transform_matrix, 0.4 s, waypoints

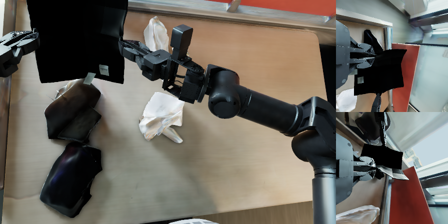R 607 169 307, 62 65 -45, 52 -76 -39, 9. L 615 408 305, 74 -38 -56, -31 -93 21, 9. Camera 306 194 919, 15 -24 -96, -4 -97 24
right matrix: 0.592 0.515 0.620 0.607 -0.011 -0.763 0.646 0.169 0.806 -0.389 -0.446 0.307; gripper: 0.009
left matrix: 0.597 -0.312 0.739 0.615 -0.018 -0.926 -0.376 0.408 0.802 0.211 -0.558 0.305; gripper: 0.009

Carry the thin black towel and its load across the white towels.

right matrix: 0.857 0.305 0.415 0.545 -0.001 -0.805 0.594 0.020 0.515 -0.509 -0.689 0.314; gripper: 0.000
left matrix: 0.863 -0.203 0.463 0.544 -0.001 -0.916 -0.401 0.270 0.506 0.345 -0.791 0.317; gripper: 0.000
